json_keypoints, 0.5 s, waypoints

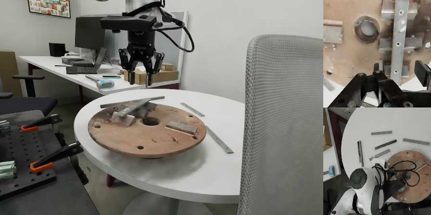R 417 -30 178, 2 1 -100, -55 84 0, 47. Camera 150 -499 298, 57 75 -34, 81 -58 9
{"arm": {"points": [414.6, -31.3, 297.6, 435.3, -58.0, 177.7, 398.7, -2.1, 177.6]}}

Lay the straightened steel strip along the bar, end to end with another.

{"arm": {"points": [397.5, -33.9, 297.6, 415.7, -61.1, 177.5, 379.3, -5.6, 177.8]}}
